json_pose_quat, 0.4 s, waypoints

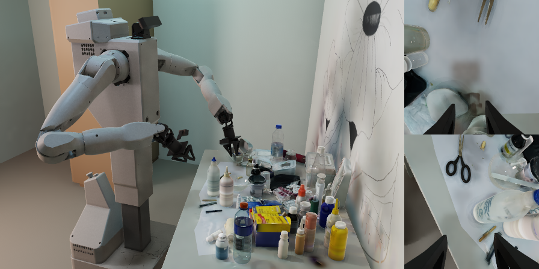R 407 -163 178, 43 51 -74, 90 -25 35, 47. L 521 200 76, 30 -15 -94, -95 5 -31, 30. Camera 1026 -1645 886, -33 88 -34, 94 35 0
{"right": {"position": [0.407, -0.163, 0.178], "rotation": [0.057, -0.707, -0.609, -0.355], "gripper": 0.047}, "left": {"position": [0.521, 0.200, 0.076], "rotation": [0.059, -0.672, 0.721, -0.161], "gripper": 0.030}}

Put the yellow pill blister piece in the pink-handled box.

{"right": {"gripper": 0.048}, "left": {"position": [0.572, 0.091, 0.063], "rotation": [0.074, -0.471, 0.868, -0.141], "gripper": 0.032}}
